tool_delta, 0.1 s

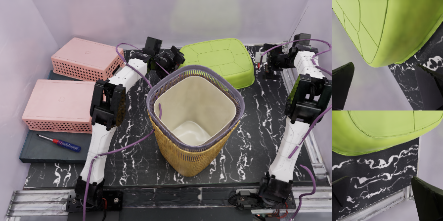R 415 858 757, -54 67 51, 2 -60 80, 92. L 25 853 762, 74 60 30, -50 79 -35, 92. Camera 952, -2 85 52, 100 3 0

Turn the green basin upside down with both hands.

R550498425497497543499 L506531509491503491501
